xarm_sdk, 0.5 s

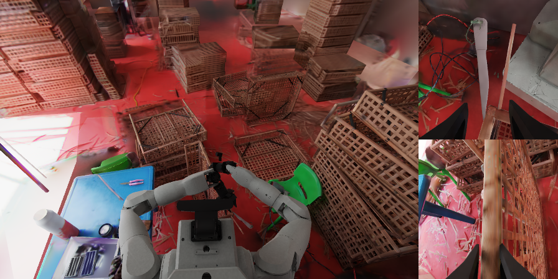R 681 -38 365, 49 57 -66, 28 -82 -50, 19. L 340 -142 451, -55 -48 -69, -58 81 -10, 41. Camera -121 -9 1486, 69 -2 -72, -3 -100 -1
right.set_servo_cartesian([681.1, -37.8, 364.9, -142.5, -34.3, -4.4])
right.set_gripper_position(183)
left.set_servo_cartesian([339.6, -142.4, 451.5, -171.8, -46.2, -150.0])
left.set_gripper_position(386)

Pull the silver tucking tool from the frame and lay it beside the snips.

right.set_servo_cartesian([681.1, -38.0, 364.9, -142.5, -34.3, -4.4])
right.set_gripper_position(0)
left.set_servo_cartesian([337.6, -147.8, 447.3, -170.8, -46.3, -150.6])
left.set_gripper_position(382)
